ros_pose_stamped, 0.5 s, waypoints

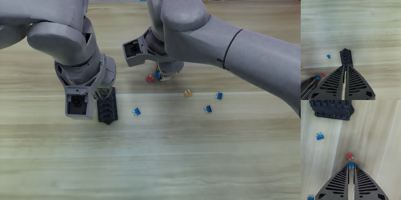R 309 -221 15, 1 -1 -100, 100 4 1, 15. L 246 -51 118, 0 0 -100, 23 97 0, 5. Base. Camera 35 -120 786, 25 -7 -96, -19 -98 2
right_pose: {position: {x: 0.3086, y: -0.2213, z: 0.0147}, orientation: {x: 0.693, y: 0.721, z: 0.001, w: 0.008}}
right_gripper: {position: 0.0147}
left_pose: {position: {x: 0.2461, y: -0.0514, z: 0.1185}, orientation: {x: -0.114, y: -0.993, z: 0.002, w: 0.000}}
left_gripper: {position: 0.0055}
base: {forward: 0.0000, left: 0.0000, turn_left: 0.000}

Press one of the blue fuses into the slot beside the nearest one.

right_pose: {position: {x: 0.3070, y: -0.2197, z: 0.0177}, orientation: {x: 0.692, y: 0.722, z: 0.000, w: 0.008}}
right_gripper: {position: 0.0134}
left_pose: {position: {x: 0.2433, y: -0.0493, z: 0.1129}, orientation: {x: -0.112, y: -0.994, z: 0.002, w: 0.006}}
left_gripper: {position: 0.0146}
base: {forward: -0.0001, left: -0.0001, turn_left: 0.000}
